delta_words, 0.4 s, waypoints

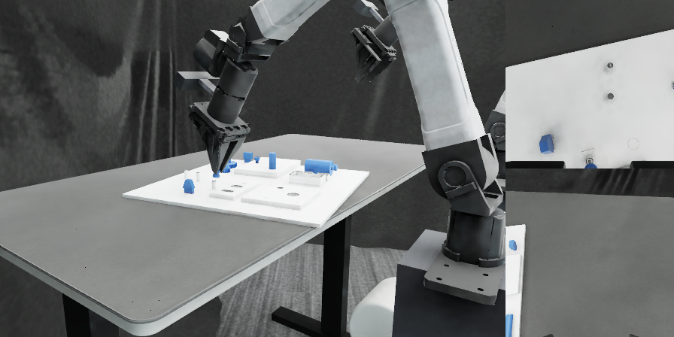R 290 -2 1075, -59 68 43, 58 -2 82, 73. L -66 163 761, -40 85 34, 65 0 76, 10. Camera 216, 0 21 98, 100 1 0

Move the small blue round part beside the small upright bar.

R tipaway 0 L left 1 down 11 tipnear 1 tipright 1 close 10
